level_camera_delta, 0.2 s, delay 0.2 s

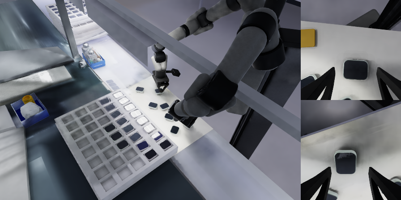R 54 820 907, 0 100 0, 28 0 -96, 56. L 184 809 669, 42 82 39, 68 0 -74, 62. Camera 846, 0 71 70, 100 0 0

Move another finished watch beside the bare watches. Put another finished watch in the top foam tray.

R497503503500501500499 L502510501500504499501
